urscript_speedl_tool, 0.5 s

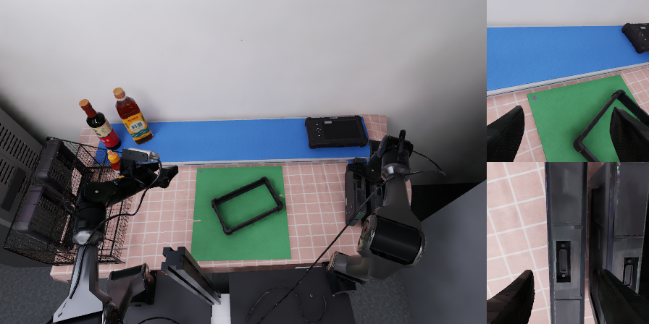R 362 806 414, 2 99 12, 98 0 -18, 47. L -237 696 399, 46 57 67, 89 -29 -36, 65. Camera 965, -2 86 51, 100 2 0

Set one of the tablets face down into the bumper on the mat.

speedl(in_tool([0.003, -0.001, 0.050, -0.01, -0.05, -0.02]), a=5) # right
rq_move(132) # right
speedl(in_tool([0.000, 0.000, 0.000, 0.00, 0.00, 0.00]), a=5) # left
rq_move(88) # left
